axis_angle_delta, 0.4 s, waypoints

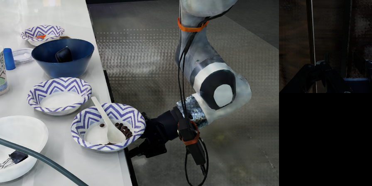R 510 25 -122, 57 70 -43, 27 33 90, 48. Camera 134 450 399, 52 -67 -53, -79 -61 0

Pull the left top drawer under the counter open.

position: 0.1 0.0 0.3; rotation: 0.98 -0.20 0.05 0.4; gripper: 0.0
